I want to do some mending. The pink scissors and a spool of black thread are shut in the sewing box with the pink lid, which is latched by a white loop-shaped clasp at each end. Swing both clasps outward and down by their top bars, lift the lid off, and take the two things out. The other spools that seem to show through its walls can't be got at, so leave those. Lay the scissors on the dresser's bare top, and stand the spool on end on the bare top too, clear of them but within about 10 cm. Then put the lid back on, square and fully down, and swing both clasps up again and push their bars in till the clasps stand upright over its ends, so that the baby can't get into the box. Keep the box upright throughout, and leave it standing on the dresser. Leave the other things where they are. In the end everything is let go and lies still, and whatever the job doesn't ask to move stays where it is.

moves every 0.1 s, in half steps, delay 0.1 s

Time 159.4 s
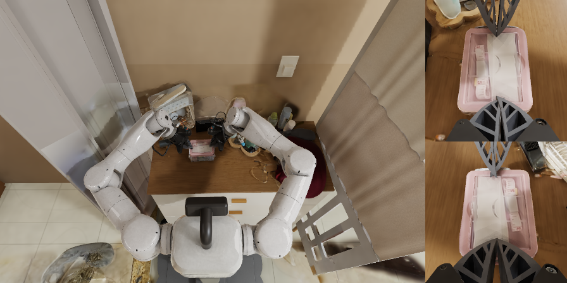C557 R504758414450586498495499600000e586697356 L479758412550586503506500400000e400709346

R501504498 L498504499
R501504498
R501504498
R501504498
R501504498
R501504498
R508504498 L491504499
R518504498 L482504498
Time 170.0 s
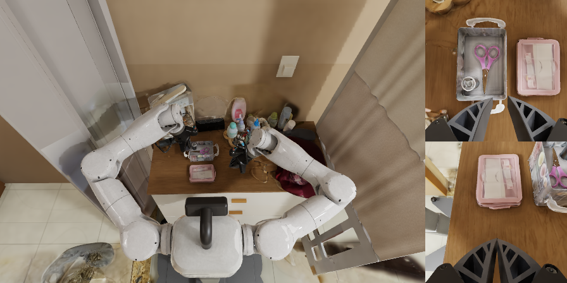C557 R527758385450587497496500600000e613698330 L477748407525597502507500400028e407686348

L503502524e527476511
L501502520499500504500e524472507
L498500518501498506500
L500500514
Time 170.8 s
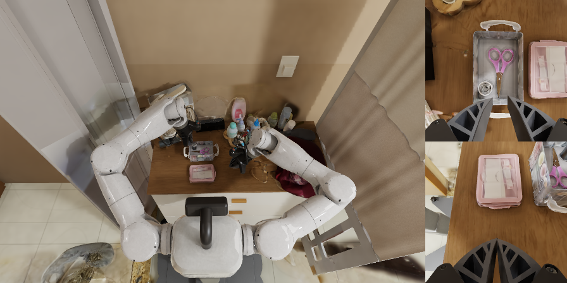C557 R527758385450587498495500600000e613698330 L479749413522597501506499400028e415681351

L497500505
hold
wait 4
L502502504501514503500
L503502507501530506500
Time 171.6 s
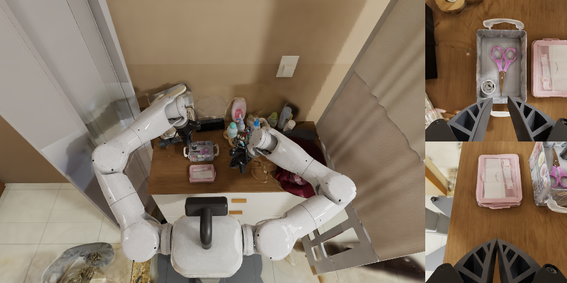C557 R527758385450587498495500600000e613698330 L478749415521598501504500400028e417679352

L503502507501534506500
L503504507501534506500
L503506507501534506500
L504508505499534504500
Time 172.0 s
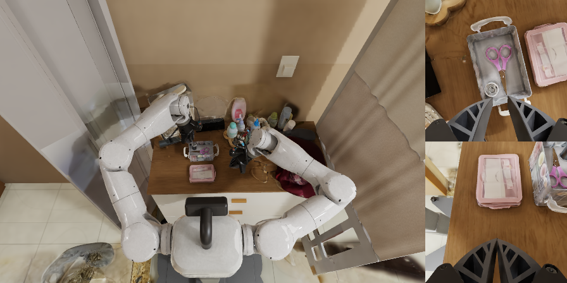C557 R527758385450587498495500600000e613698330 L479749416518598498479502402028e422678354

L503508507501532503500e531490508
L503510507502532504500e530486506
L500506507503534507500
L503506507501534506500
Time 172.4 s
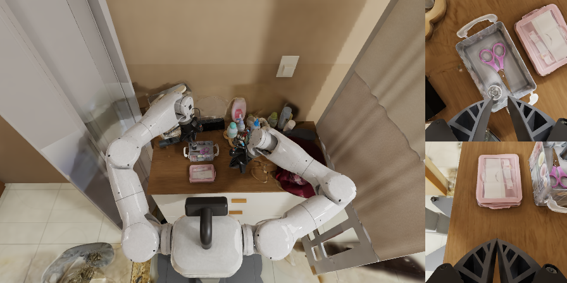C557 R527758385450587498495500600000e613698330 L480750417514599495455502411028e427677356

L501510506501532506500
L502514504501534506500
L503514502502534504500e524494504
L506514502502530504500e523490501
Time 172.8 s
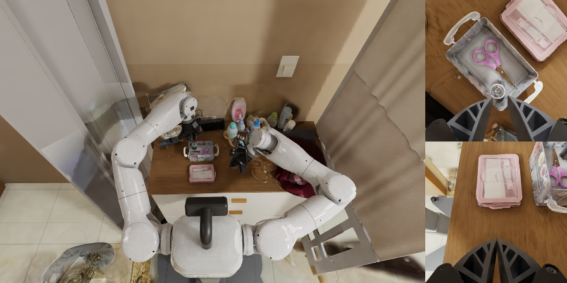C557 R527758385450587498495500600000e613698330 L480752419509599493433501426028e431678357

L498508503502518504500
L501508503502516504500
L499512502502518504500
L501514498501518503500e516488498
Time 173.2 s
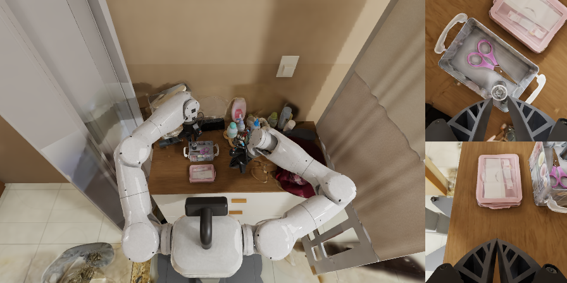C557 R527758385450587498495500600000e613698330 L481754419506600494422501437028e434677358

L498514499501516503500e517484497
L496504502502508504500
hold
hold
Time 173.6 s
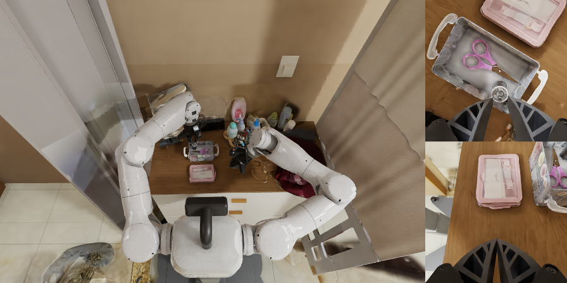C557 R527758385450587498495500600000e613698330 L480755419504600494417500444028e437675357

hold
L501512498500500500506
L501524498500500500506
L498530496
L498530496
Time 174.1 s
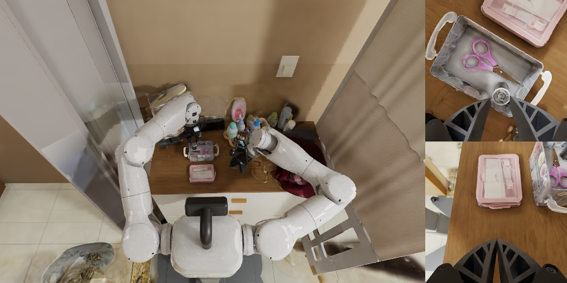C557 R527758385450587498495500600000e613698330 L481758419504600495417500444034e437676358

L497526498
L497522498e510496499
L498514499500498500481e510492499
L497502501499500502481
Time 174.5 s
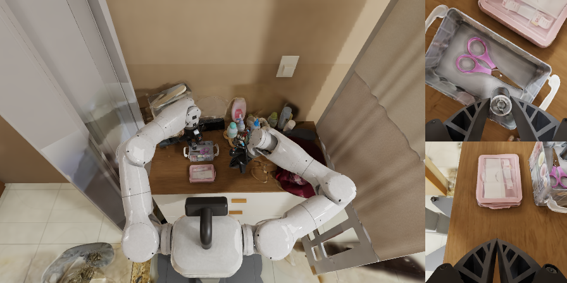C557 R527758385450587498495500600000e613698330 L481763419504600494417500444030e437677358

L500498500500500500490
L500502500500500500493
L498502499500500500493
L497500501500500500493
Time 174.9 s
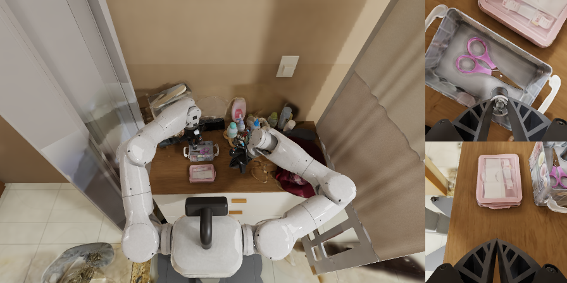C557 R527758385450587498495500600000e613698330 L481763419504600494417500444023e438676358

L498488499
L499476497
L502444497
L503420495
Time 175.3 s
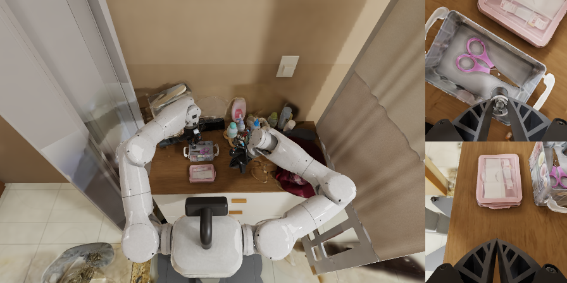C557 R527758385450587498495500600000e613698330 L480760418503600494417499444023e438675357

L504442501
L502478504
hold
hold
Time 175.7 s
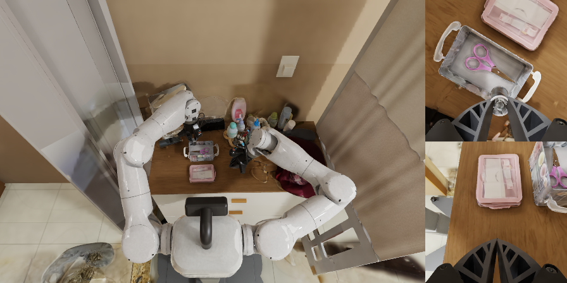C557 R527758385450587498495500600000e613698330 L481751418504600494417500444023e437671355

L475498483500490500490
L450496467500478500490
L447494472500480500490
L448494470500480500490
L444496465500476500490
